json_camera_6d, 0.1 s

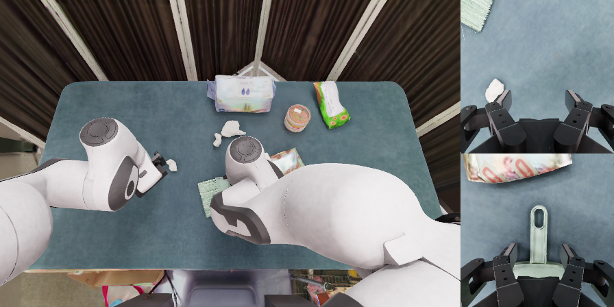R 32 115 832, 0 38 93, 30 88 -36, 56. L -249 81 770, -1 38 93, -70 66 -27, 71. Camera 833, 1 -38 -93
{"right": {"position": [0.032, 0.115, 0.832], "rotation": [0.952, -0.281, 0.118, 0.305, 0.882, -0.359], "gripper": 0.056}, "left": {"position": [-0.249, 0.081, 0.770], "rotation": [0.717, 0.648, -0.258, -0.697, 0.662, -0.273], "gripper": 0.071}}

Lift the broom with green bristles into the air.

{"right": {"position": [0.032, 0.114, 0.831], "rotation": [0.953, -0.280, 0.117, 0.304, 0.882, -0.360], "gripper": 0.052}, "left": {"position": [-0.248, 0.081, 0.769], "rotation": [0.716, 0.648, -0.258, -0.698, 0.662, -0.273], "gripper": 0.069}}
